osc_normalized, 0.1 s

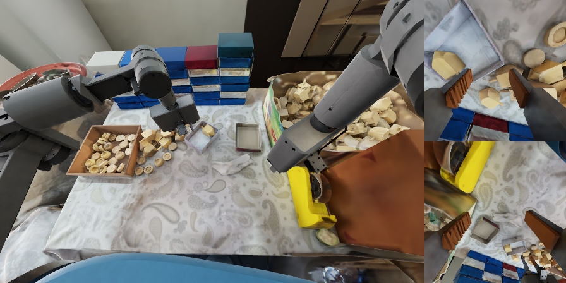R 383 -135 200, -1 0 -100, -64 77 1, 68. L 526 177 76, 5 -7 -100, -43 90 -9, 45. Base. Head 7 60. Camera 227 9 541, 49 11 -87, 13 -99 -5

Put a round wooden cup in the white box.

[0.000, 0.000, 0.000, 0.000, 0.000, 0.000, -1.00, -0.129, 0.112, -0.004, 0.038, 0.007, -0.284, -0.32, 0.000, 0.000, 0.000, 0.000, 0.000]
